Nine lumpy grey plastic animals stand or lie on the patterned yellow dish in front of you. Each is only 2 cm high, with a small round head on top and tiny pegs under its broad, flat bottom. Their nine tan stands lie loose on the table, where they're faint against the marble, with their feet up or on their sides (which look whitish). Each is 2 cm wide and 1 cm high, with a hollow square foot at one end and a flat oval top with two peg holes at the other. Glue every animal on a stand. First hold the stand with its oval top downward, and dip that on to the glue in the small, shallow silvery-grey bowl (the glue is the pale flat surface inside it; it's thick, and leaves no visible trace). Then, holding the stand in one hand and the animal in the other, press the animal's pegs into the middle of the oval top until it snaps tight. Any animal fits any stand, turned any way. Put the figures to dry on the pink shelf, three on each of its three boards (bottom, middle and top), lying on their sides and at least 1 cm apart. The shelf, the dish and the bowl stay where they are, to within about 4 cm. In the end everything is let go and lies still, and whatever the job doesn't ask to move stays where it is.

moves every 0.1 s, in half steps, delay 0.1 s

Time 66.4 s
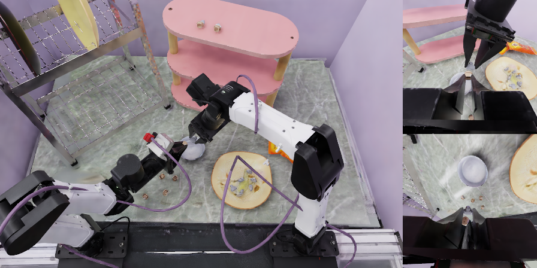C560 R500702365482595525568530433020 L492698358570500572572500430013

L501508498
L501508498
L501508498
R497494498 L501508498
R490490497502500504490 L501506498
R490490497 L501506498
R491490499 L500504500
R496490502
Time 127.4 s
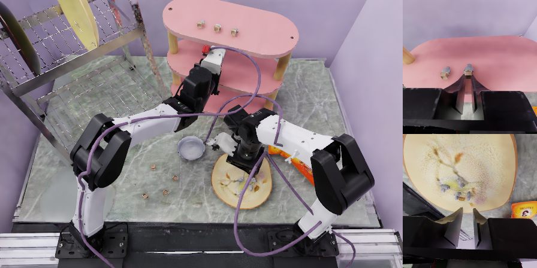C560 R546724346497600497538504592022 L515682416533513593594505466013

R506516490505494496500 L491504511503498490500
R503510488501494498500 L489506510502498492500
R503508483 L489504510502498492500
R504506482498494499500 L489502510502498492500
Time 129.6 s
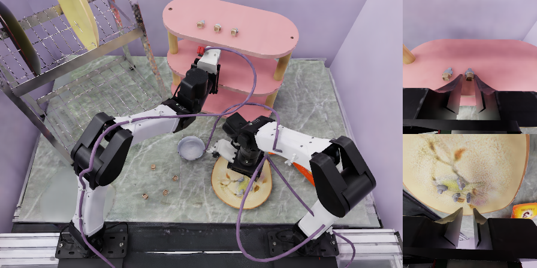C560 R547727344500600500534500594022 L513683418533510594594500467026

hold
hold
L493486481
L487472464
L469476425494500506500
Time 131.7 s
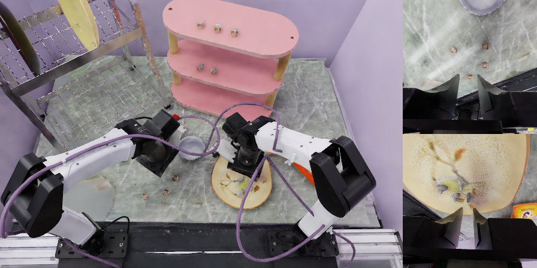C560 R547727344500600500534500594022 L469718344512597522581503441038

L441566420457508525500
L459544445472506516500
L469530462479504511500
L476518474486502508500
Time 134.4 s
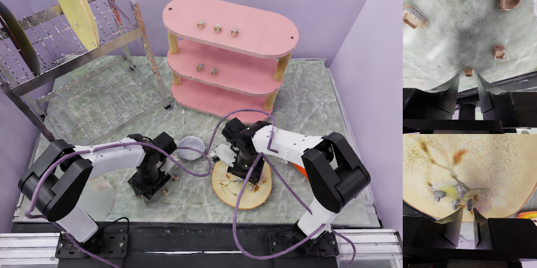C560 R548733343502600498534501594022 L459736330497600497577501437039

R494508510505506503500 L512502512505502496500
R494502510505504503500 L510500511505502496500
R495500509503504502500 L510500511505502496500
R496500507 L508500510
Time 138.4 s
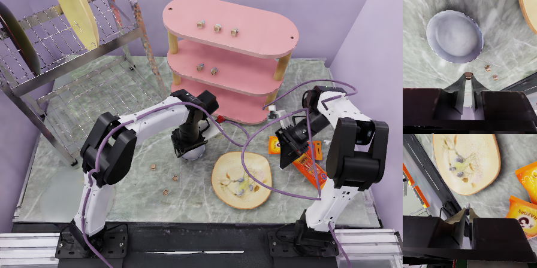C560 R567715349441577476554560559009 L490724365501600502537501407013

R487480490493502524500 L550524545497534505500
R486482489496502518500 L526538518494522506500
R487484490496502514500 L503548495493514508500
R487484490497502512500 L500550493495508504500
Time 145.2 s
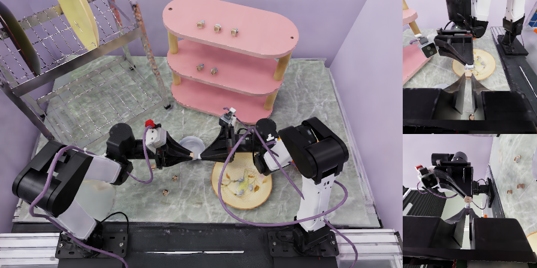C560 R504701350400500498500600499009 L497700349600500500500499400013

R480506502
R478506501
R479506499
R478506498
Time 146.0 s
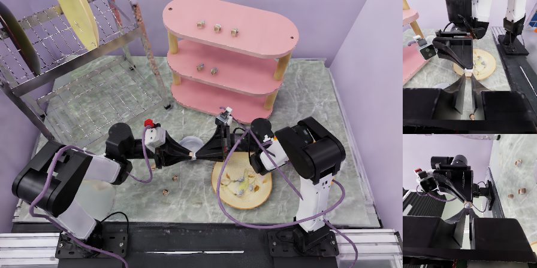C560 R500701351400500499500600499009 L497700350600500501501499400013

R488506493
R490506494
R490504494
R491502495 L504498498
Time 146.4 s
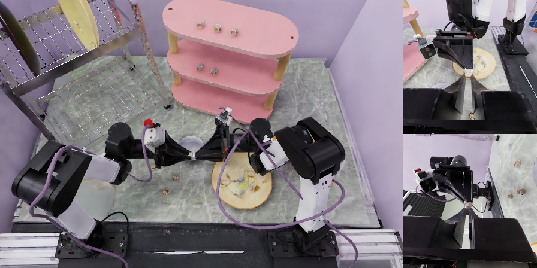C560 R500702351400500500500600499009 L496700350600500501501498400013

R492502493 L504496498
R492500493 L504496498
R492500493 L504496498
R492500493 L504496498
R492500493 L504496498
R492500493 L504496498
R492500493 L504496498
R492500493 L504496498
R492500493 L504496498
R492500493502498501524 L504496498
R492500493502498501524 L504496498
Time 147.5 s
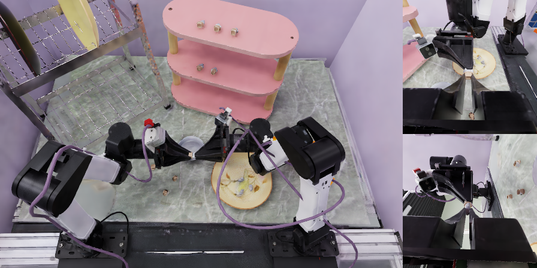C560 R500702351400501500501600499010 L496700350600501501501498400013

R494500494502498501520 L504496498
R506498509 L504496498
R513496517
R511498513
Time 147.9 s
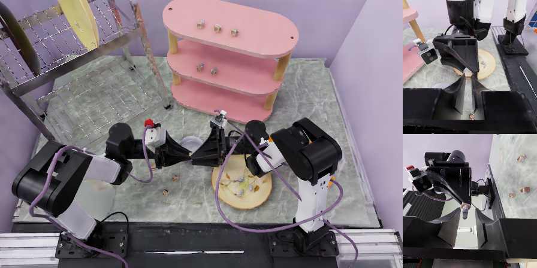C560 R497702348400501496501600499032 L497700349600500501501499400013

R510498511
R532500505500500500500 L486502508498494503500
R552502499 L472502516495488504500
R571520494487500490500 L472496551491462506500
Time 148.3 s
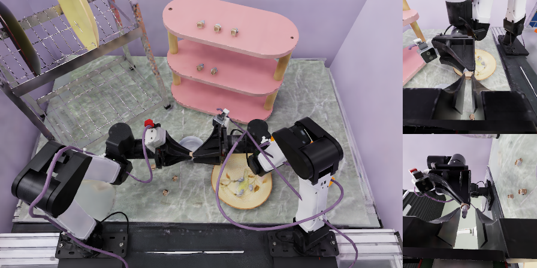C560 R499702351400501499501600499032 L497699349600500501501500400013

R580536481477502479500 L477498580485438510500
R574550463461510460500 L496490607483414513500
R568554454451518447500 L510482626482400515500
R562554451445528436500 L526468631484396514500
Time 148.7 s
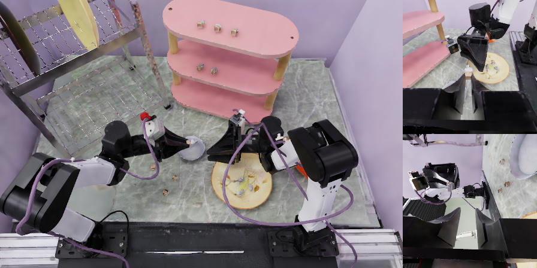C560 R510705353401510506509599492032 L496694359596501526526500404013

R565568451438538425500 L527464633486394515500
R570578454433546417500 L519470631486392515500
R575576454435550414500 L515472626485392517500
R577568458438550413500 L521480623483396516500
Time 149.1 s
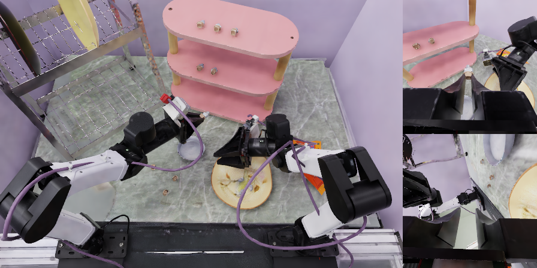C560 R517708351409537518531591472032 L505680374577502564564501423013

R576558464442550415500 L526488619481400516500
R573556465441548420500 L541496628483418513500
R568556457439550423500 L553502635486436508500
R567548452440550426500 L544522635488458504500
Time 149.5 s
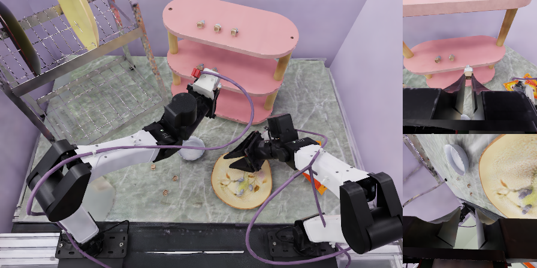C560 R526713351435571527551567446032 L516670391547505588588501453013

R567540452443552428500 L535542624488474504500
R565534458447552430500 L520558599490486505500
R564534460447552430500 L510558588491490504500
R555542463450548437500 L501562564493494503500
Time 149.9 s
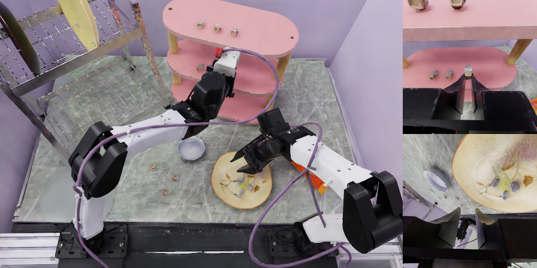C560 R532716349465591521553537424032 L525671407536506593593501464013

R547542465455542442500 L499564544493496503500
R538544465464532455500 L499564525495498501500
R531546465471524463500 L497556520
R525540466478518475500 L497550517
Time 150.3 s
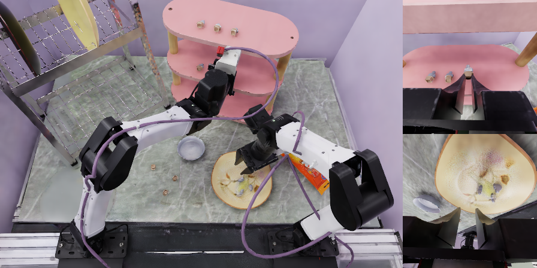C560 R536722349490599508545512412032 L525676412533509594594502466013

R520532470484512481500 L495554516
R517520473487508487500 L495554516
R512514472490506489500 L495550516495500501500
R510510471489504491500 L493546515495500501500
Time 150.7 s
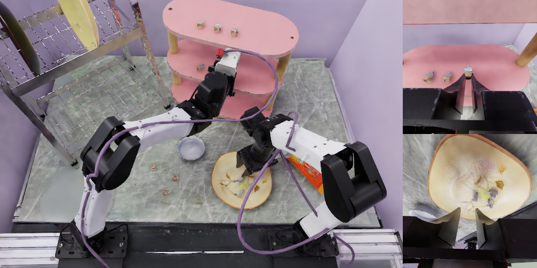C560 R538726348496600505542506409032 L526678412534507594594501466013

R512510470489504491500 L493542515495500501500
R512510470489504491500 L493542515495498501500
R512510470489504491500 L493542515495500501500
R510510471491502492500 L493540512495500501500
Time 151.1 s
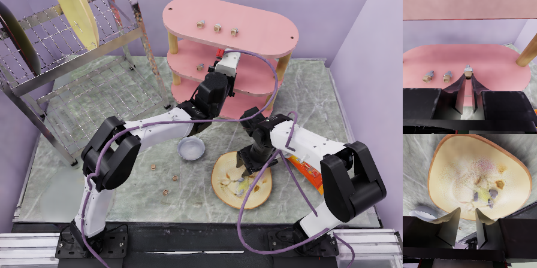C560 R538726348496600505541506409032 L525679412533507594594501467013

R511508474490502494500 L495530509
R512508479491502495500 L501512503
R509506485495500497500 L505494499
R505504491 L507490497
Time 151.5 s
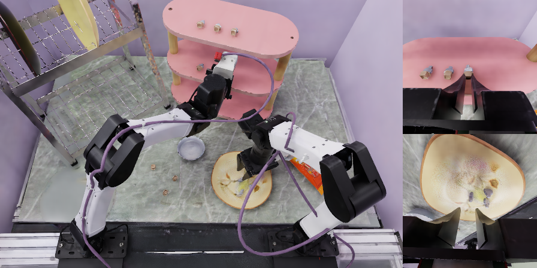C560 R539727345499600501540502408032 L524684414532511594594502467013

L505490496
L504492498
R498498503 L504492498
R498498503 L502492497
R498498503 L501492498
R498498503 L500492500
R498498503 L500494500
R498498503 L500494500
R498498503 L500494500
R498498503 L500494500
R498498503 L500494500
R498498503 L499494502
L497494501500498500514
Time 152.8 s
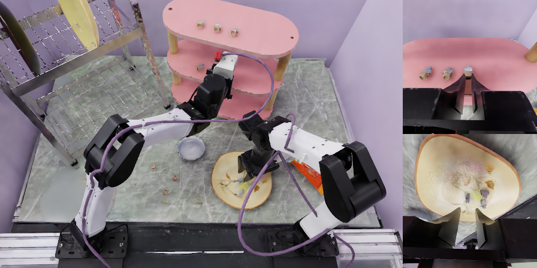C560 R539727344500600500540500408032 L524684414533510594594501467013

L499494502500498500514
L500494500500500500512
L499494502
hold
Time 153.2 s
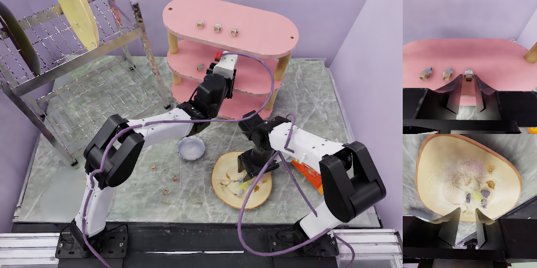C560 R539727345500600500540501408032 L524684414533510594594501467026

hold
hold
L492486479
L484472457
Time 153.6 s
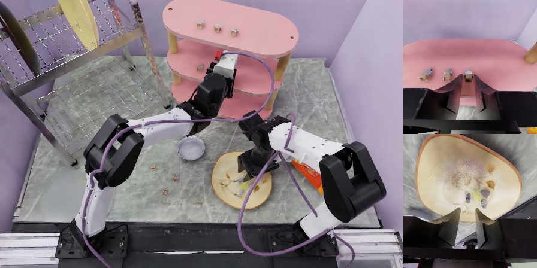C560 R539727345500600500540501408032 L524683414533510594594501467026

L469468416499504506500
L457466375497508510500
L456494361491528530500
L460526366487546548500
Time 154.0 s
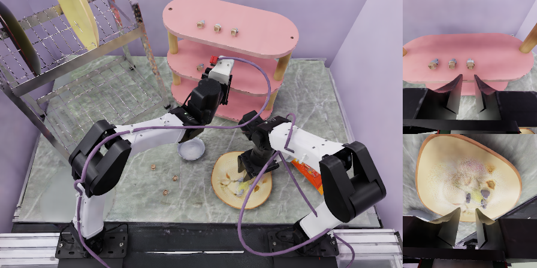C560 R539727345500600500540501408032 L520680403535513593593503464026

L454566390481558566512
L455606400476568579512
L451624404471572586509
L440626407470572587500
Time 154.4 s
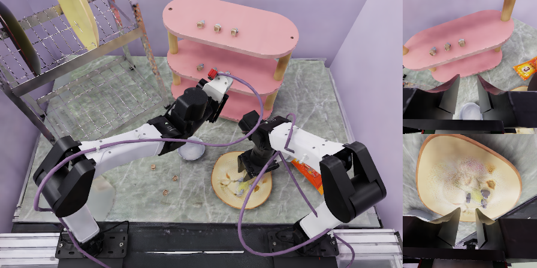C560 R539727345499600501540501408032 L515682387552529581579520442038

L434616404472572584500
L434606401473574582500
L429602401474574580500
L428600402474572580500
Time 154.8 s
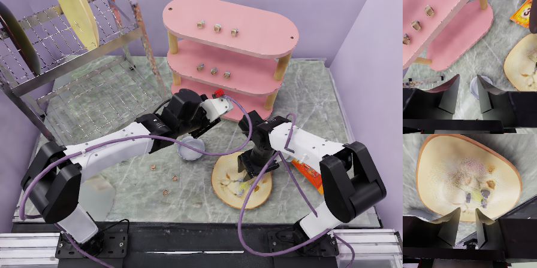C560 R539727345499600501540501408032 L507695376557558559547536419038

L429590405474572578500
L431578409473574575500
L437576410472574572500
L437586408470574573500
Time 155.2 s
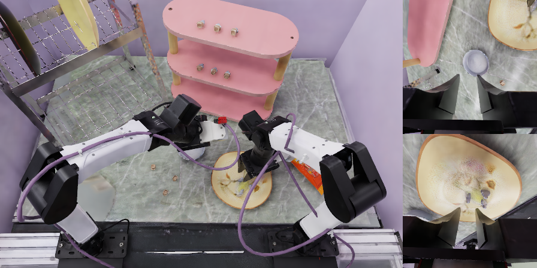C560 R539727345499600501540501408032 L498704365547580536508537408038

L435598407468572576500
L438598402467574578500
L446594411471568571500
L451590423477560565500
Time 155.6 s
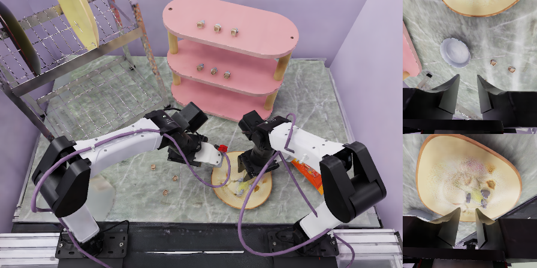C560 R539727345499600501540501408032 L492714355527595515469523408038

L450586439481546554500
L451582449484536546500
L456570461486524534500
L457564467488516528500
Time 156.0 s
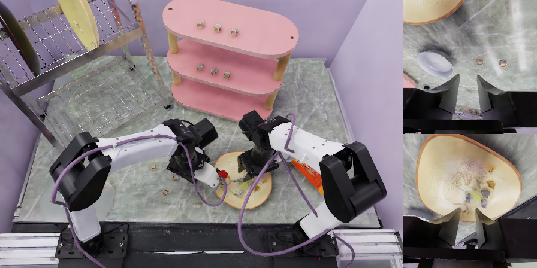C560 R539727345499600501540501408032 L490723349510599506448510415038

L464550474489512522500
L472538476491510518500
L477532479491508515500
L476530478491508515500
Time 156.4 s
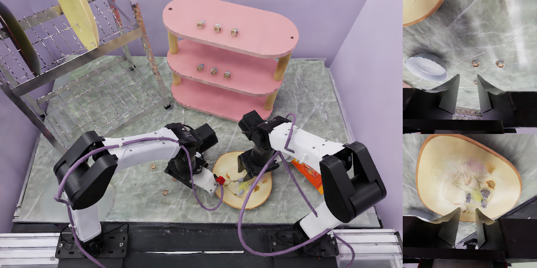C560 R539727345499600501540501408032 L488726348505600504445506417038

L476530478491508515500
L476530478492508514500
L477528479492506514500
L483518485494504510500
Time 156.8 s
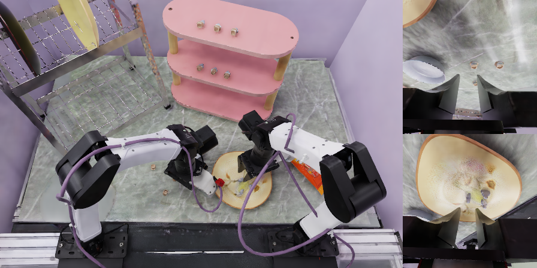C560 R539727345499600501540501408032 L486729346502600502443503418038

L492506493
L495500497
L495496497
L497496498
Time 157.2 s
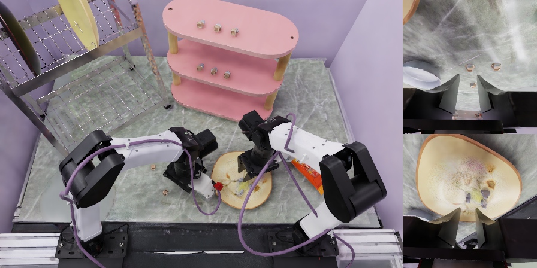C560 R539727345499600501540501408032 L485731345500600501442500419038

L497496498
hold
hold
hold
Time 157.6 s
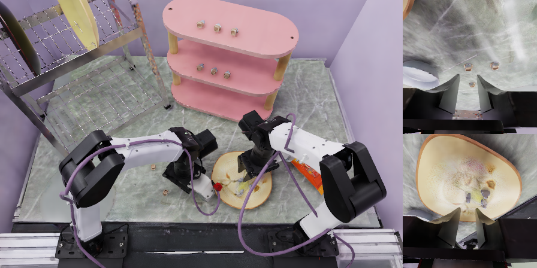C560 R539727345499600501540501408032 L485731345499600500442499419038

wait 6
R500500500500496500500 L503506502
R500502500500492500500 L503516502
R500502500500488500500 L503524502
R499502502500486500500 L503532502
R499504502500484500500 L502536501
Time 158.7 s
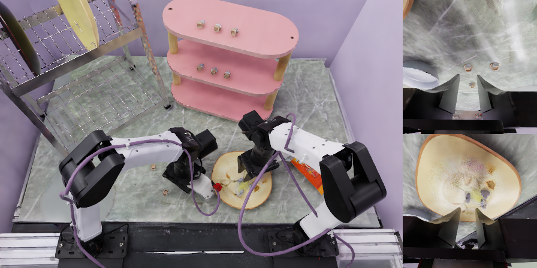C560 R539727344499600501543501410032 L485731345499600500442499419038

R500504504500484500500 L503538502
R500506504498484499500 L503534502
R500506504498484499500 L503526502
R500508504498484499500 L503520502
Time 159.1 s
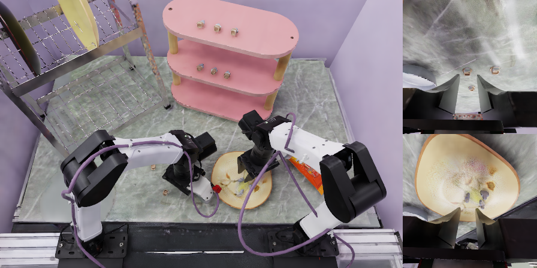C560 R539727344499600501549501413032 L484734345499600500442499419038

R501510503497484498500 L502518501
R501512503497484498500 L502518501
R501512503497484498500 L500518500
R501512503497484498500 L500516500
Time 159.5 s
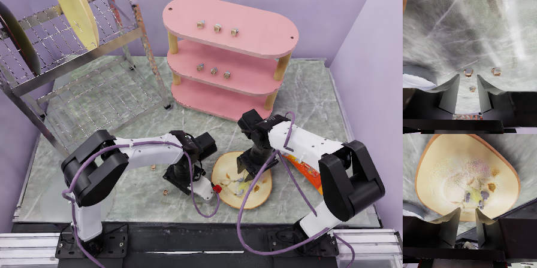C560 R539727344499600501555501417032 L485735345499600500442500419038

R501512503498484499500 L500510500
R500512504498484499500
R500512504498484499500
R498514503498484499500
